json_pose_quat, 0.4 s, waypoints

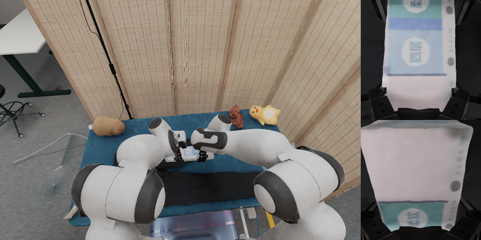R 475 -10 148, -3 34 -94, -100 -6 1, 85. L 471 82 149, 1 -34 -94, -100 -6 1, 63. Camera -40 70 1098, 63 1 -78, -1 -100 -3
{"right": {"position": [0.475, -0.010, 0.148], "rotation": [0.115, -0.717, 0.676, 0.127], "gripper": 0.085}, "left": {"position": [0.471, 0.082, 0.149], "rotation": [0.122, 0.717, -0.675, 0.125], "gripper": 0.063}}

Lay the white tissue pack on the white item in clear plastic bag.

{"right": {"position": [0.476, -0.010, 0.150], "rotation": [0.116, -0.717, 0.675, 0.127]}, "left": {"gripper": 0.024}}
